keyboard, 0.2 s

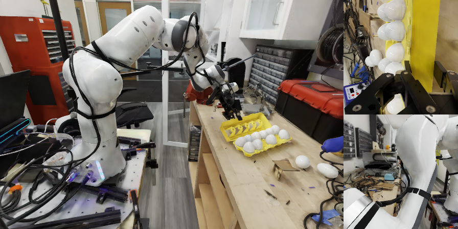R 350 399 762, 27 52 -81, -22 85 48, 38. Camera 467, 1 44 90, 100 -2 0

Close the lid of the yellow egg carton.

> d2 r1 s1 x14
